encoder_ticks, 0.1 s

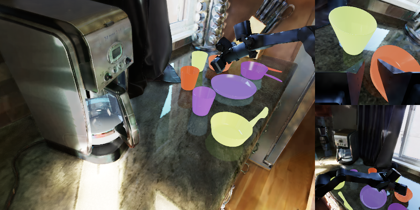R joints -32 128 103 -16 -16 -31, 542 -279 49, 77 -15 -63, 0 -97 24, 25. Camera 188 545 427, 52 -60 -60, -75 -66 2
1688,3508,3222,1871,1867,1697,25

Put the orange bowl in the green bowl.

1690,3509,3226,1865,1871,1693,16
